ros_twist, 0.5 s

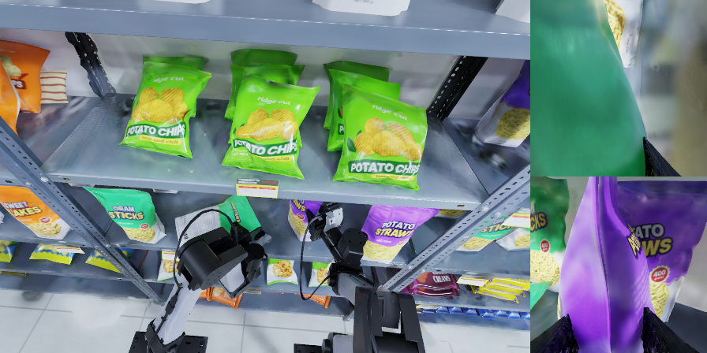R 383 -167 196, 89 46 -3, 46 -89 2, 39. L 374 91 56, 90 42 -11, -12 1 -99, 34. Camera -79 -20 865, 66 2 -75, 6 -100 3

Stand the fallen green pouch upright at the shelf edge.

right_twist: {linear: {x: 0.000, y: 0.000, z: 0.000}, angular: {x: 0.00, y: 0.00, z: 0.00}}
right_gripper: {position: 0.000}
left_twist: {linear: {x: 0.000, y: 0.001, z: 0.001}, angular: {x: 0.01, y: 0.00, z: -0.01}}
left_gripper: {position: 0.000}
